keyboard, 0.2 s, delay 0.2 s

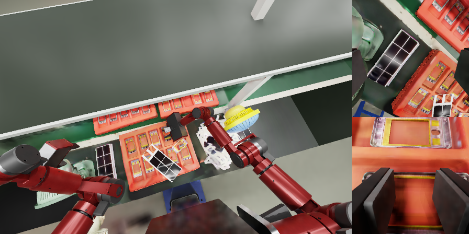R -59 834 166, -60 77 -21, -32 0 95, 32. L -460 605 29, -8 96 26, 57 -17 81, 78. Camera 904, 0 95 31, 100 0 0

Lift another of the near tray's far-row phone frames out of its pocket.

R> r11 z6
